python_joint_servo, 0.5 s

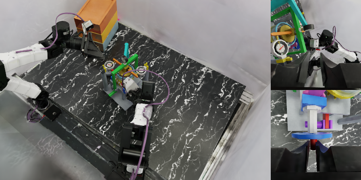R joints 28 85 46 -11 -27 -49, 299 -93 92, 31 67 -68, 95 -16 27, 15. L joints -8 65 46 10 48 -61, 294 111 298, 54 -84 -11, -27 -29 92, 26. Camera -167 -423 1105, 42 31 -85, 60 -80 1
right.servo_j([0.481, 1.480, 0.809, -0.189, -0.479, -0.858])
right.gripper.move(0.015)
left.servo_j([-0.144, 1.141, 0.806, 0.167, 0.839, -1.062])
left.gripper.move(0.026)

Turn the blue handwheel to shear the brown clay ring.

right.servo_j([0.505, 1.464, 0.784, -0.188, -0.478, -0.843])
right.gripper.move(0.008)
